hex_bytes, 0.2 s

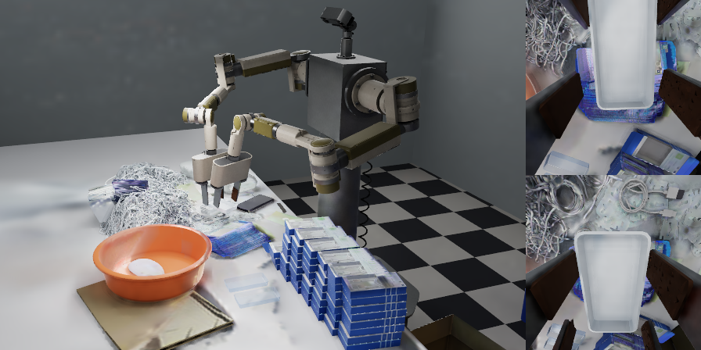R -177 743 1793, 1 100 0, 70 0 72, 63. L -129 728 1741, -18 97 18, 71 0 70, 74. Camera 883, 0 34 94, 100 0 0

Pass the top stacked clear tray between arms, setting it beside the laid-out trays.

7F98028018007FE7FF4368147FD8998008008001E5
